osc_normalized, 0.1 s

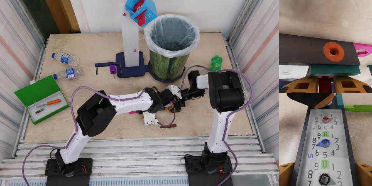R 308 -144 23, -8 85 -52, 100 9 0, 68. L 291 -17 40, 48 25 -84, -39 92 5, 14. Camera -168 -5 967, 49 0 -87, -2 -100 -1

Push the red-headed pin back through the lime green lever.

[0.000, 0.000, 0.000, 0.000, 0.000, 0.000, 0.42, 0.000, 0.000, 0.000, 0.002, -0.004, 0.000, 0.40]
